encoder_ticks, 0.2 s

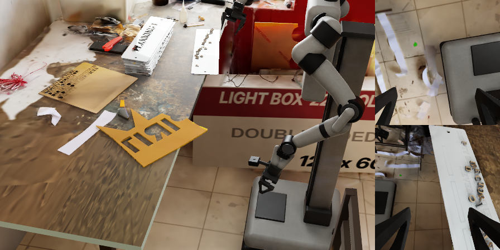R joints -37 90 -53 -107 33 -30 -50, 430 -239 85, 19 78 -60, 96 -3 27, 66. L joints 51 36 3 -110 9 32 -5, 173 261 -372, 29 -5 -95, -18 -98 -1, 90. Torso joints 703. Base. Camera 175 1742 1037, 18 -78 -60, -97 -22 0
1628,3071,1445,832,2418,1705,1480,66,2633,2462,2079,802,2153,2416,1990,90,703,0,0,2048

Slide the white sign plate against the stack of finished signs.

1637,2992,1489,896,2419,1730,1446,70,2633,2462,2079,802,2153,2416,1989,90,703,0,0,2048
